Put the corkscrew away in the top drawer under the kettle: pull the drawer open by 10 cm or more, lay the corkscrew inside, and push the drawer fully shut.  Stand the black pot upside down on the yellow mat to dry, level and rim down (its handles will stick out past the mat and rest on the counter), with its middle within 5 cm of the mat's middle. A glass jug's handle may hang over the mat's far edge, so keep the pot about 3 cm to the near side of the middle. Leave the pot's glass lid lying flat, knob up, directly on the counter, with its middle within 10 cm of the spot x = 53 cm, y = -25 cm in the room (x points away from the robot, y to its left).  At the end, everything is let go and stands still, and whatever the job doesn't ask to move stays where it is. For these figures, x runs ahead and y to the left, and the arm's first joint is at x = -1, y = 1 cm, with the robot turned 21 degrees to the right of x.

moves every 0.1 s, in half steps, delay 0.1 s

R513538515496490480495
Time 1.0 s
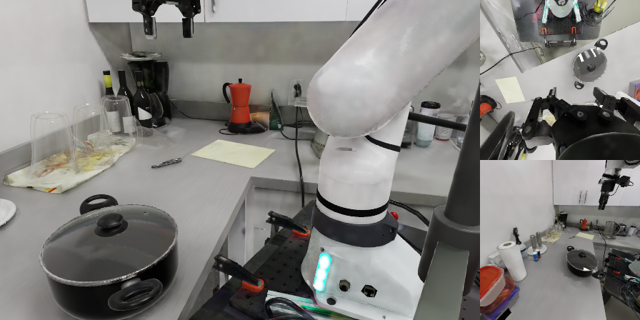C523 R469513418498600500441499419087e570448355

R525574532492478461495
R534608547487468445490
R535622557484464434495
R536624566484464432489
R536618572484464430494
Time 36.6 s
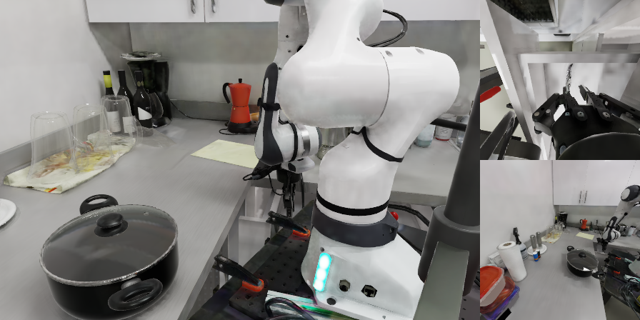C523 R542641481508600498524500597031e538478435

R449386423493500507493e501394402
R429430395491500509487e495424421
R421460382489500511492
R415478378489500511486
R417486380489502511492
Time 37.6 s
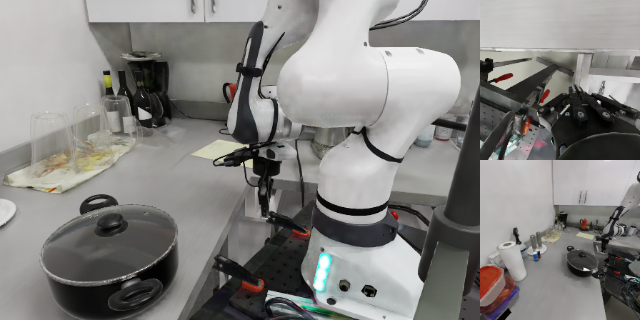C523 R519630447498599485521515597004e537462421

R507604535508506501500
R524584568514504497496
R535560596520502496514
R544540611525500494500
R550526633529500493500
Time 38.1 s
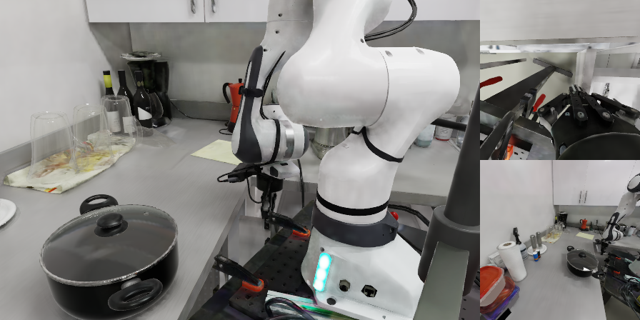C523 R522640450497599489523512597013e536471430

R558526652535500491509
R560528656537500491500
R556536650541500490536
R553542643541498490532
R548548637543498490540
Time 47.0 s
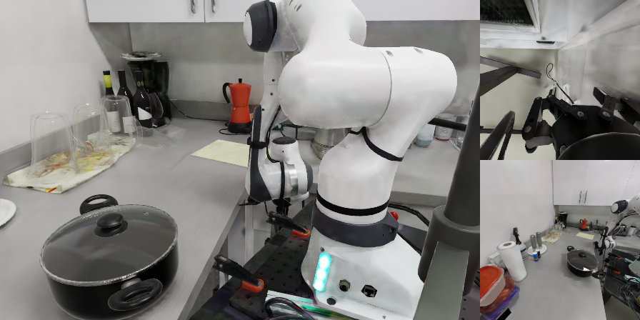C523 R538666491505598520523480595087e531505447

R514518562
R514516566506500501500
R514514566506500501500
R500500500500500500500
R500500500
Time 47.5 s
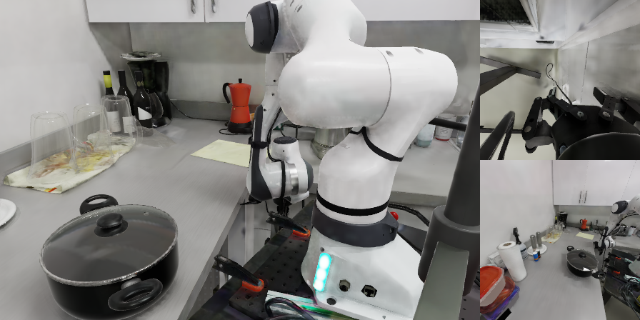C523 R539667493505598519523480595087e532505448

hold
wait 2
R490490475498500502488
R482478452496500502488
R476442437492498503485
R468410435490498503495
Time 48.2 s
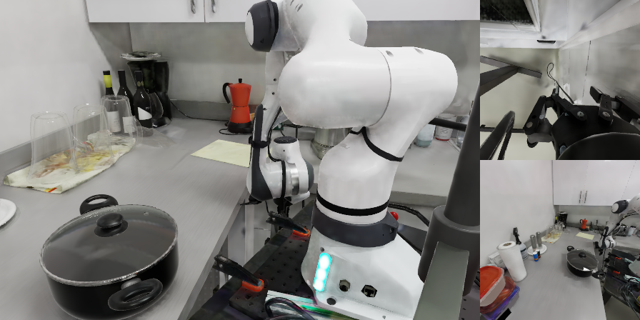C523 R538665489505598518523482596075e532500446

R469372445487498505500
R472348451484498505500
R476334454482496504500
R478328454482496504500
R478330452482494504500
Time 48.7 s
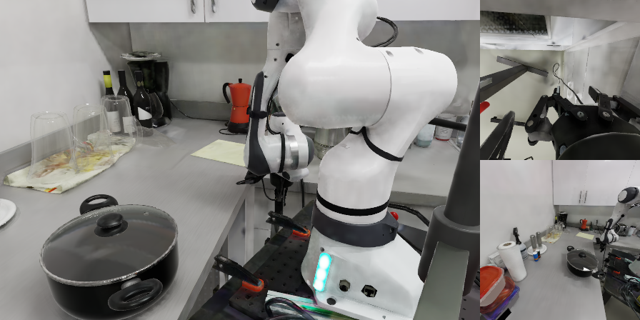C523 R534642483503599511522489597070e534480435

R477332448482492504500
R469340441484484505500
R462346434486476503500
R449358421490462503500e516398345
R438370412492452501500
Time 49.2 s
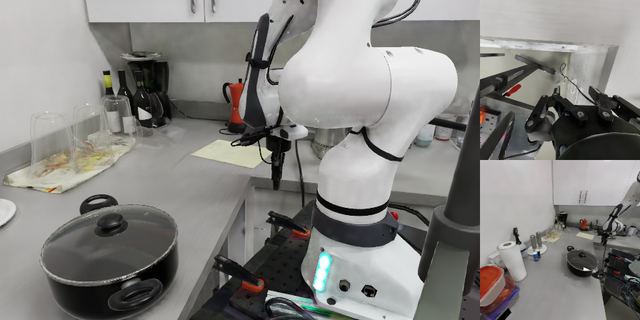C523 R529614475501600502514498599070e539457413

R425380403496444502500
R419386400498440502500
R419390398498436502500
R419390400498436502500
R419392400500434500500
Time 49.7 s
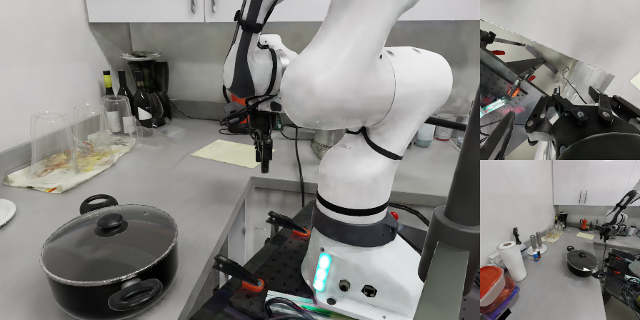C523 R514595459500600500478500598070e542446387

R417394402500432502500
R415400400500430502500
R411404397500430502500
R405412393500428504500
R402420388497428506500
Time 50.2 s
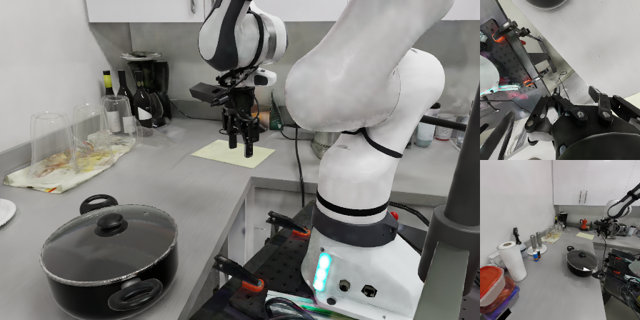C523 R499578442502600501440501580070e551443364

R398432384497424506505
R396440384495422506505
R393454380496420504505
R391466379494420503500
R387476379494418501500
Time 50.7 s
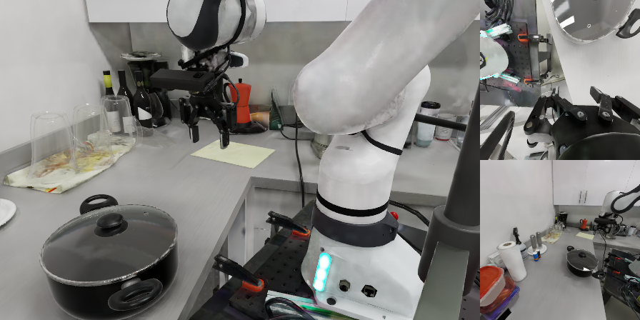C523 R481568422501600503410500543076e560445354

R383484379492418501500
R379488378492418501500
R377494378490418499500
R373500378490416499500
R369504377490416497500
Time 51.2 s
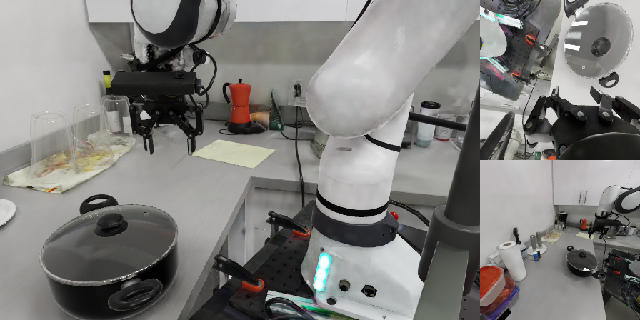C523 R464566402500600505400500493076e560445357

R369512379490418497500
R369518379490420497500
R394548408490440497500
R418574436490458497500
R445568465492474497500
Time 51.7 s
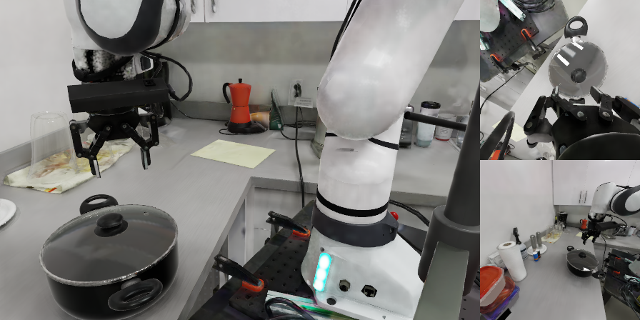C523 R447570384499600504412501453076e549443363

R460548478492484497500
R465522483492490499500
R467504485494492501500
R469498487496492502500
R471498487496494502500
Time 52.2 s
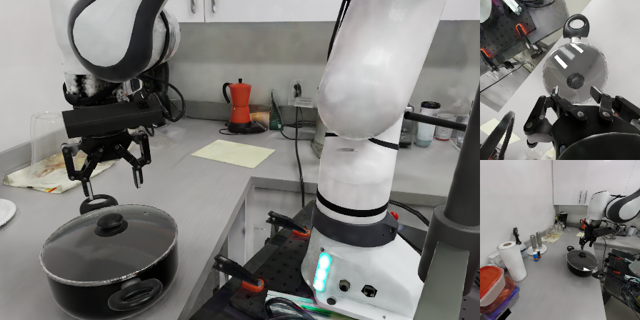C523 R445576383500600502414501449076e541443367

R477502488496496502500
R485504489
R491504489
R497502492
R499500494
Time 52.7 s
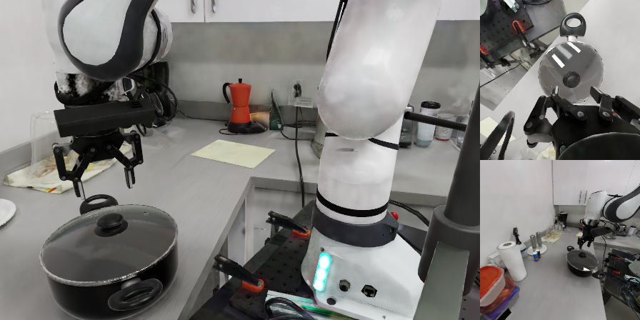C523 R442576382500600501415500447076e539443368

hold
hold
hold
hold
R504498500
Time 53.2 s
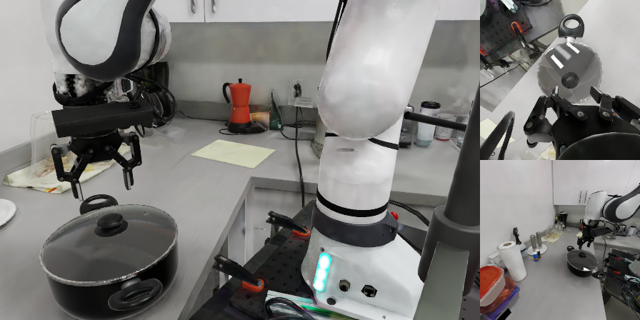C523 R442576381500600500415500448076e539443368

R504498500
R504498500
R504498500
R504498500
R504498502
R504498502
R504498502
R504498500
R504500500
R504500500
R504502500
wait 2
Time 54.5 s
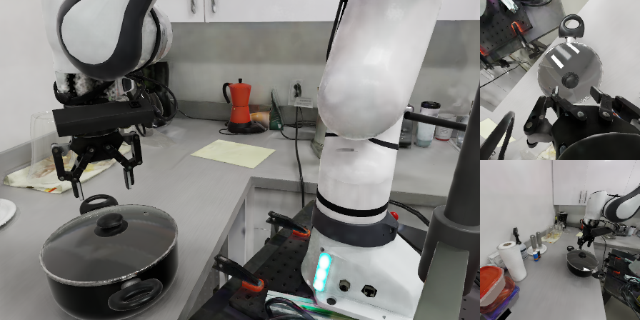C523 R442576381500600500415500448076e539443367

hold
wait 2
R498526500
R496554500
R496572500
R494582501
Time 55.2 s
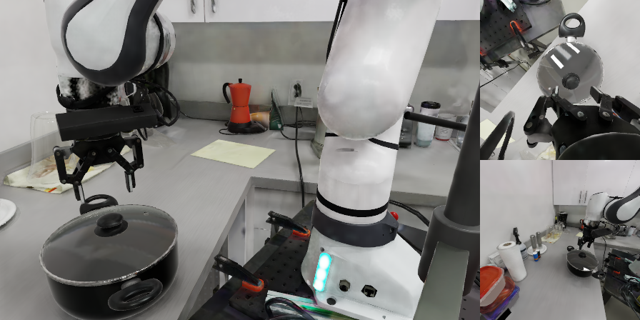C523 R443579381498600500415498447076e537444368

R492584503
R491580505
R491560507
R491540507
R491522507
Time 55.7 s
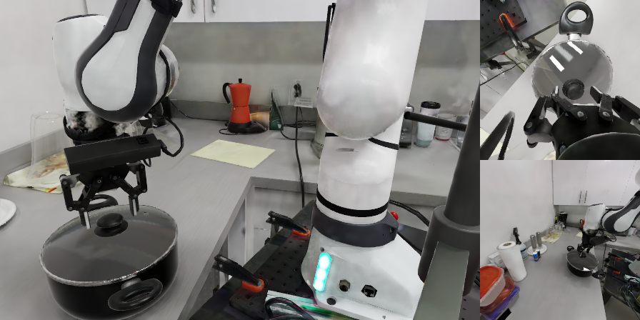C523 R443591380499600499416499446076e529445372

R489512507
R489508509502502498460
R489508507500502498460
R490508503500502498460
R492506499500500498460
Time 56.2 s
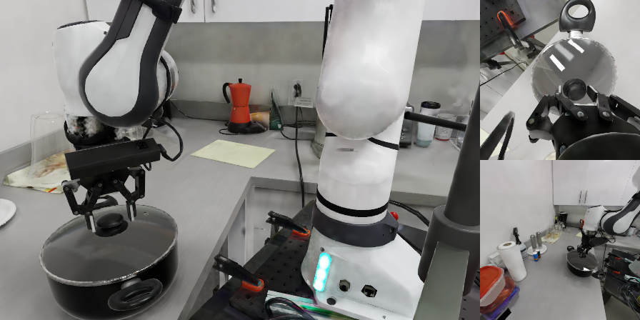C523 R442592382499600500415500447053e527446373

R496504498500500498460
R500504498498500498460
R502504498498500498460
R502504498498500498460
R502504498
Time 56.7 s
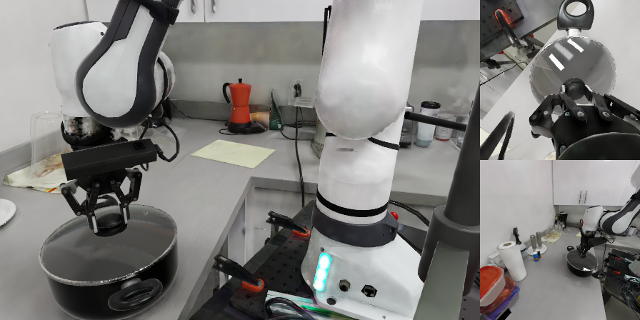C523 R441592381499600501415500447047e526446374

R502504498
R504504498
R504504498
R504504498
R504504498
R504504498
R504504498
R504504498
R504504498
R504504498
R504504498
R504476498
R504448498
R503418508
R500392522
R496394562
R495408596501496506490
R495434622501498506490
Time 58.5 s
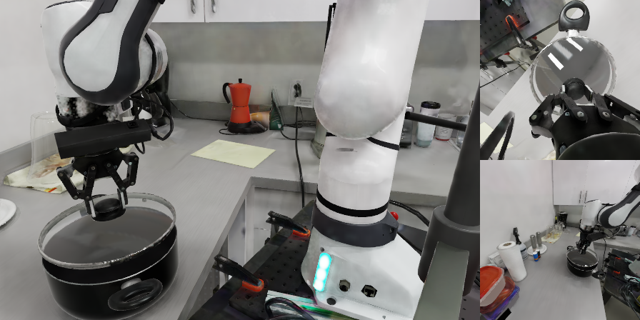C523 R440582387502600500414502448047e530445373

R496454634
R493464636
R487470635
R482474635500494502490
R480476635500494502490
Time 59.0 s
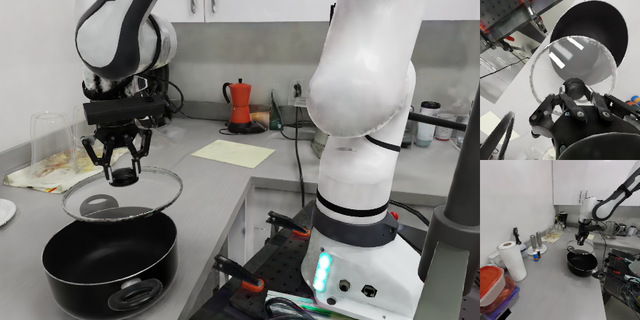C523 R440580413500600500414500450047e529446378

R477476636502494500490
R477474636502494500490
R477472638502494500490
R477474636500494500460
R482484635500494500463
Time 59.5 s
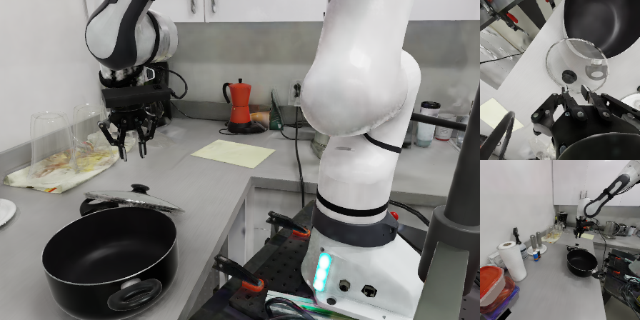C523 R438578439500600500414500450029e523449387

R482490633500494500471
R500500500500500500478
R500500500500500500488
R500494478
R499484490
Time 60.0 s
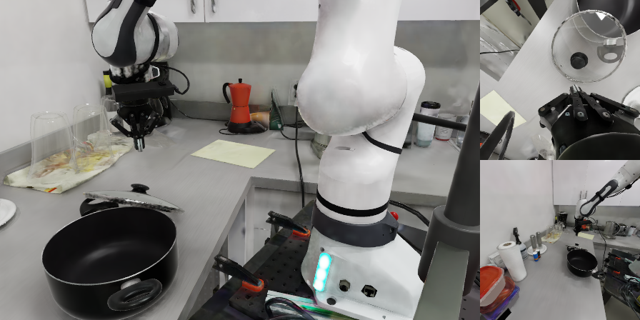C523 R437580450500600499413500450000e520452394

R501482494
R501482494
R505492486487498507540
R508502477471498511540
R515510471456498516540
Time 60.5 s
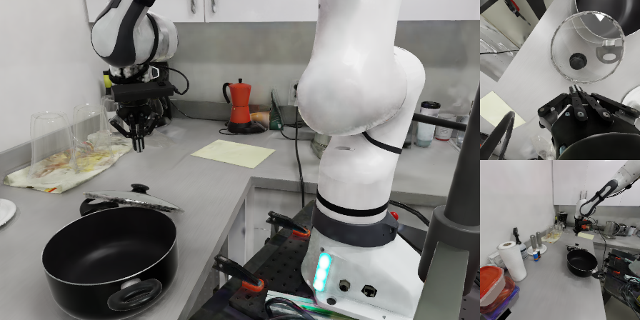C523 R437580449498600495413496451013e520452395

R517518471450496517540
R513520471448496519540
R503520470446494521540
R497518470446494521537
R495518469446494523528
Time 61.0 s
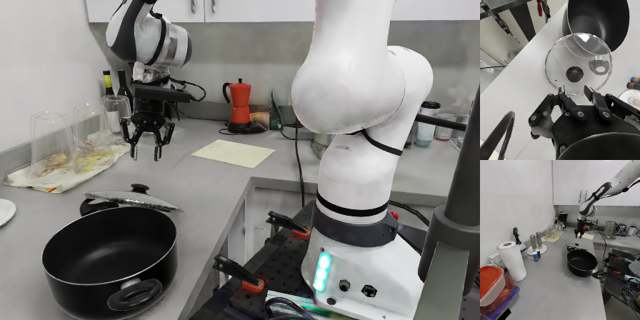C523 R442586443490592463414473456061e519455401

R490510481462496519518
R485500489477496514509
R481490492489498509500
R479482490493498507500
R483478490495498508500
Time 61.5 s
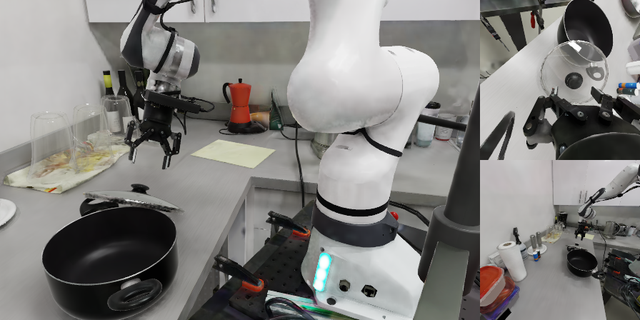C523 R443590442486585449416462461079e518459408

R487480493497498508500
R492484497
R498488498
R502492498
R504494498
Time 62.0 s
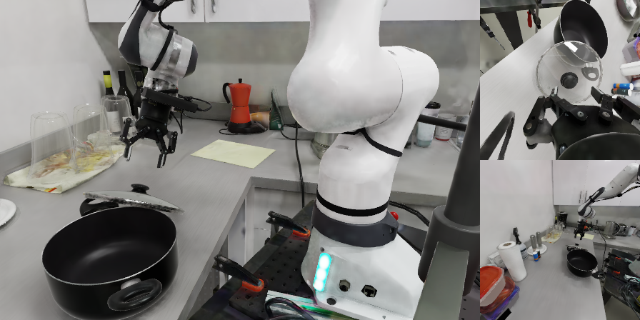C523 R440588441483584448418459460079e518459408

R504494498
R504496498
R504498498
R504502496
R504502496
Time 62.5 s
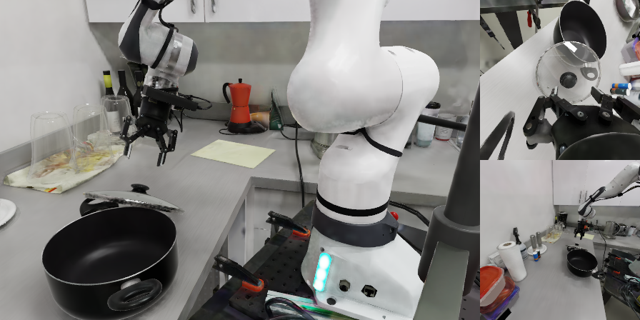C523 R440587441483584448418459460079e518458408

R504504496
R504502498
hold
hold
hold
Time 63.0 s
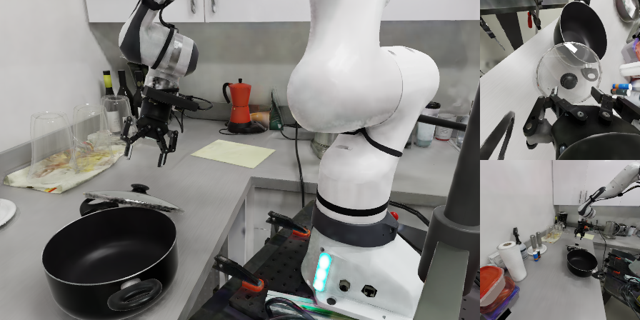C523 R441587441483584448418459460079e518459408

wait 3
R497522494
R493542485
R490558479
R486568477
R484566476
R482562478
R482556480
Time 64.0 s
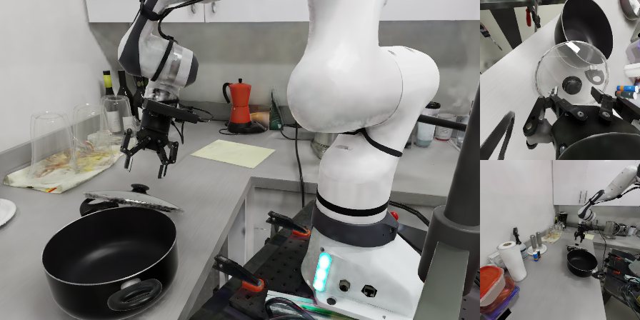C523 R441596436483584448418459461079e517460409

R480552480
R481540486
R485528493
R486520499
R488514501
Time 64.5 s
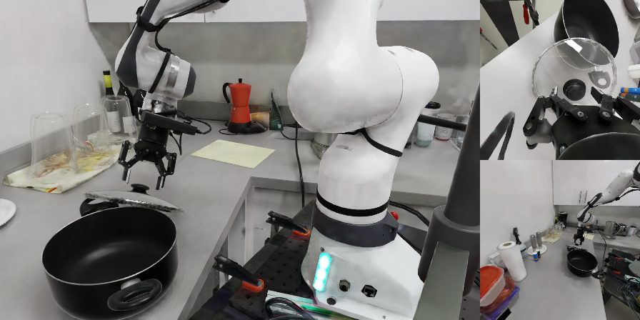C523 R440600434483584448418459461079e515462411

R488514501500500500460
R488514501500500500460
R488514501500500500460
R490510503500500500460
R491506505500500500460
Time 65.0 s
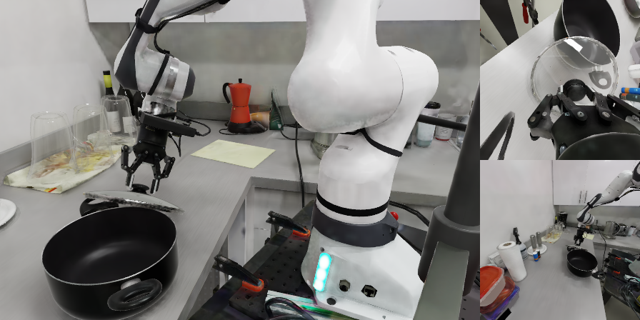C523 R439601433482584448418458461047e514462411

R500510502500498498460
R502508502498498498460
R502508502498498498460
R502508502
R502508502
R502508502
R502508502
R502508502
R502508502
R502508502
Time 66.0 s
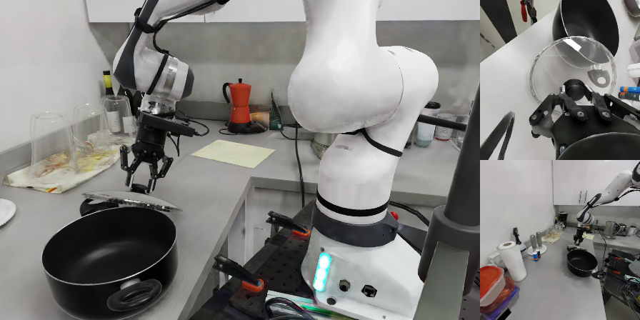C523 R438601434482584448418458461047e514462411

R502508502
R502508502
R502508502
R502508502
R502508502
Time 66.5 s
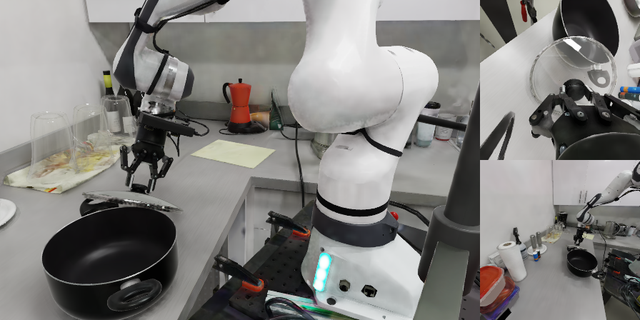C523 R438601434482584448418458461047e514462411

R504494504
R503478508
R505462516500498496490
R506444527504498496490
R504438549513498493490
R502434566521500490490
R501436580529500487490
R500440586534502485490
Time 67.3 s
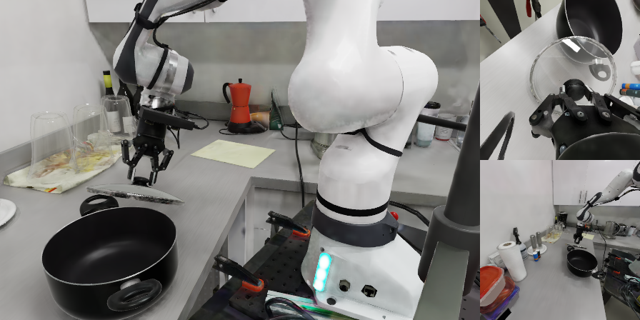C523 R438598442485588455418464456047e514462410

R496454588538502485490
R496468588539504486490
R492488584539504488490
R491504579539504488490
R487522573537504487490
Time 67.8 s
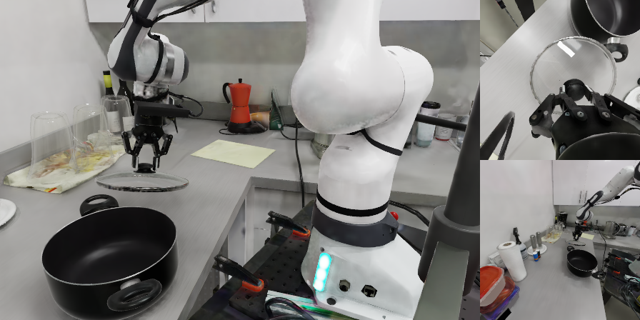C523 R437597457492597478415481450047e512462408

R484536567535504487490
R480544562531504489490
R478548560529504491490
R481544552523502492490
R484542545518502496490
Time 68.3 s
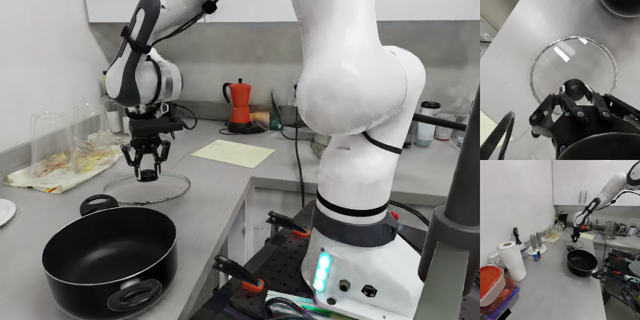C523 R436608465498600496415496448047e505467409

R487532535512502497490
R489524529508504499490
R492514525506504499490
R492508523506502499490
R494502520
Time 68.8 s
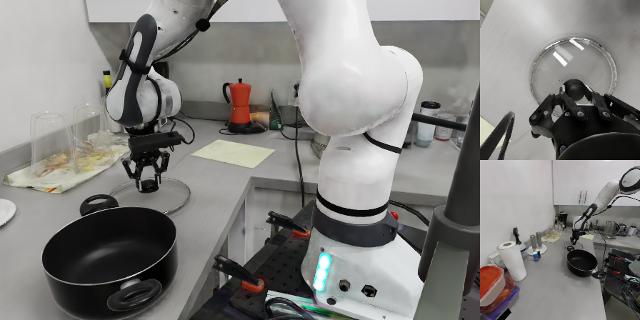C523 R435616467499600499414498448047e501472411

R494502518
R495502516
R497502516
R497502516504502500540
R497502516504502500540
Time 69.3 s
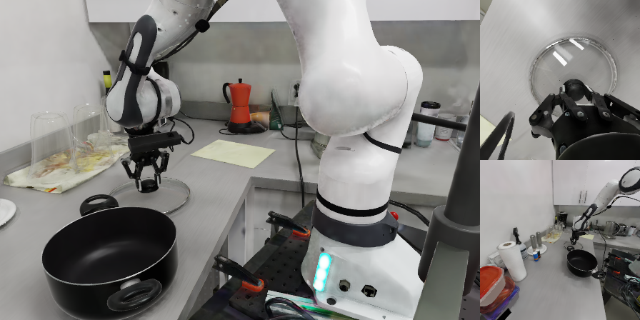C523 R434616468499600500414499448047e500473411

R497500514504502500540e492504497
R499500510502502498533e492502495
R502498504500502498523
R500496498500502500514
R503496494
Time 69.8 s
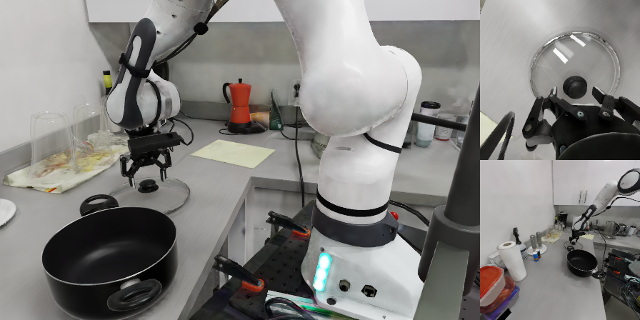C523 R434617470499600502414500449088e499474412

R503496494
R503496494
R503496494
R503496494
R504496496
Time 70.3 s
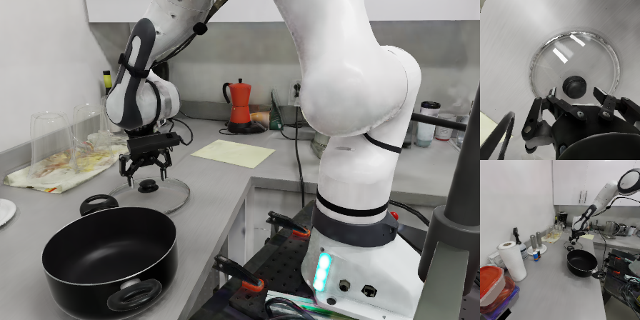C523 R433617470499600502414500449088e499474411

R504496496
R504496496
R504496496
R504496496
R504496496
R504496496
R504496496
R502498496
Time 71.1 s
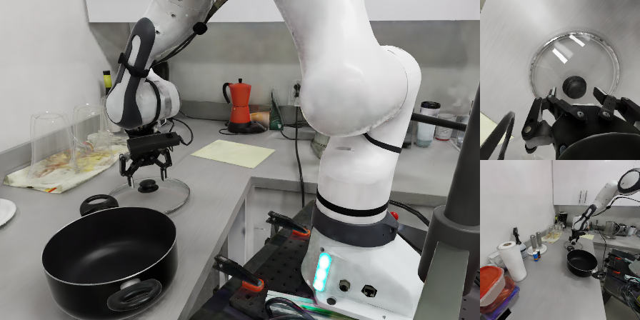C523 R434616470499600502414500450088e499473411

hold
hold
hold
hold
hold
